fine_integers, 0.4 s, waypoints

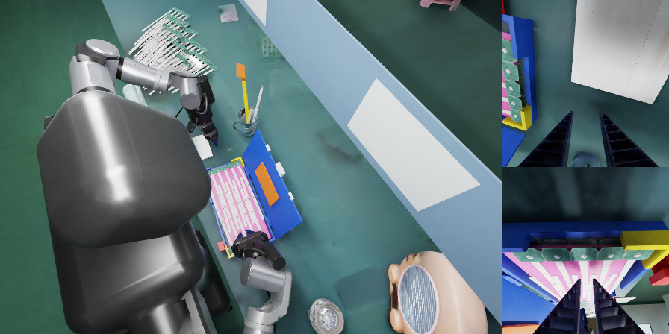R 194 -35 47, 4 52 -85, -100 9 1, 18. L 252 365 47, 2 -22 -98, -9 97 -22, 36. Camera 142 -192 969, 19 37 -91, 89 -46 0
19384,-3506,4737,-18157,19907,5232,1832,25192,36495,4664,-1493,31082,-3410,3620

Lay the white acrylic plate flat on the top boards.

16849,-5636,7820,-18409,19744,6333,2001,22691,36062,5112,-3603,29827,-5175,3477
